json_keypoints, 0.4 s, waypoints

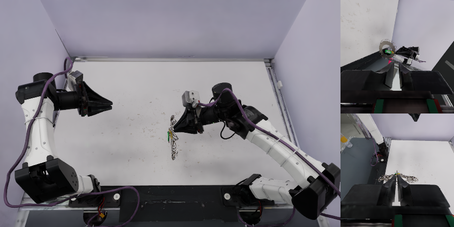R 174 -16 281, -7 96 -29, 100 7 -2, 2. L 238 214 334, 37 -86 -36, 25 -29 93, 13. Camera -172 9 946, 52 0 -86, -1 -100 0
{"right": {"points": [183.1, -130.4, 315.6, 163.3, -16.5, 281.4, 185.3, -15.0, 281.0]}, "left": {"points": [193.1, 316.2, 377.2, 241.6, 208.9, 348.9, 233.5, 218.3, 318.5]}}

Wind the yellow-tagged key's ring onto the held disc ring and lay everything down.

{"right": {"points": [211.7, -120.9, 285.7, 222.3, -6.5, 249.6, 242.0, -10.1, 249.4]}, "left": {"points": [188.2, 344.9, 377.9, 251.6, 245.8, 349.2, 242.7, 253.9, 319.5]}}
